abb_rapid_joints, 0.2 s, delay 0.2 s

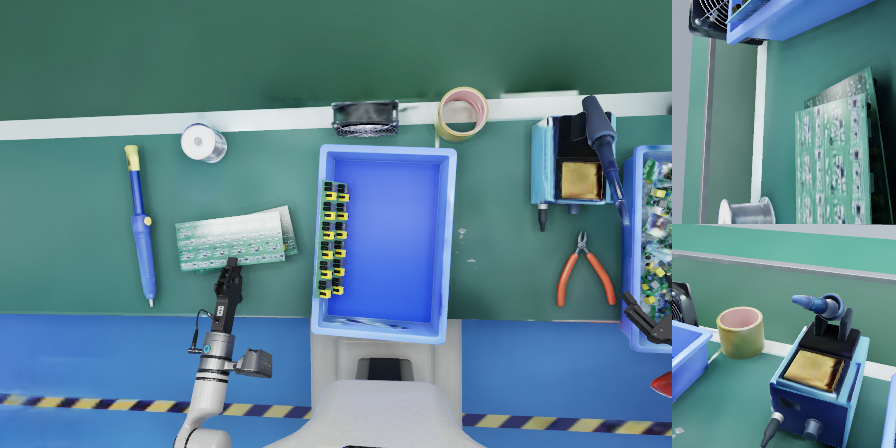R joints -19 103 -22 -100 -93 -110 119, 227 -411 169, 73 32 -60, 38 -92 -2, 62. L joints 50 -94 125 106 146 -15 -80, 253 295 39, 89 -5 -45, -46 -4 -89, 19. Camera 355 -11 865, -2 12 -99, -2 -99 -12
T_ROB_R: MoveAbsJ [-18.8,103.4,-21.6,-100.3,-92.5,-110.1,119.2], vmax, fine, tool0;
T_ROB_R: g_MoveTo 62.0;
T_ROB_L: MoveAbsJ [49.8,-93.8,125.5,106.3,145.9,-14.8,-80.2], vmax, fine, tool0;
T_ROB_L: g_MoveTo 19.4;

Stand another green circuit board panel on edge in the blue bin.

T_ROB_L: MoveAbsJ [49.3,-94.3,125.1,106.3,145.7,-14.0,-80.1], vmax, fine, tool0;
T_ROB_L: g_MoveTo 20.3;
